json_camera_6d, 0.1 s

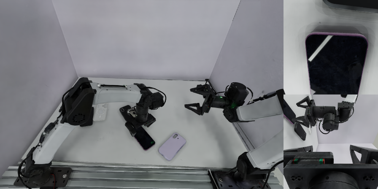R 230 21 640, -99 -12 12, 2 -77 -64, 98. L -9 184 708, -7 77 63, 79 -34 51, 97. Camera 652, 2 -76 -65
{"right": {"position": [0.230, 0.021, 0.640], "rotation": [-0.169, 0.624, -0.763, 0.016, -0.772, -0.636], "gripper": 0.098}, "left": {"position": [-0.009, 0.184, 0.708], "rotation": [-0.608, -0.532, 0.590, 0.791, -0.343, 0.506], "gripper": 0.097}}

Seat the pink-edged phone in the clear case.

{"right": {"position": [0.230, 0.021, 0.641], "rotation": [-0.169, 0.623, -0.763, 0.016, -0.773, -0.635], "gripper": 0.099}, "left": {"position": [-0.012, 0.198, 0.727], "rotation": [-0.596, -0.531, 0.602, 0.802, -0.366, 0.472], "gripper": 0.093}}
